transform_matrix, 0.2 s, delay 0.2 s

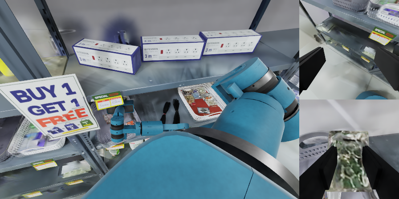R 575 -394 122, 65 -58 -49, -67 -74 -3, 35. L 487 300 117, 78 0 -62, 0 -100 0, 72. Base. Head -49 46. Camera 40 -44 773, 46 -52 -72, -75 -66 0
right matrix: 0.349 -0.675 0.650 0.575 -0.350 -0.738 -0.578 -0.394 0.869 -0.026 -0.493 0.122; gripper: 0.035
left matrix: 0.622 -0.005 0.783 0.487 -0.004 -1.000 -0.002 0.300 0.783 -0.002 -0.622 0.117; gripper: 0.072
base: 0.000 0.000 0.000
head: -0.855 0.798

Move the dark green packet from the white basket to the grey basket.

right matrix: 0.394 -0.625 0.674 0.587 -0.343 -0.780 -0.523 -0.376 0.852 -0.025 -0.522 0.112; gripper: 0.014
left matrix: 0.621 -0.004 0.784 0.487 -0.002 -1.000 -0.003 0.300 0.784 0.000 -0.621 0.117
head: -0.852 0.798
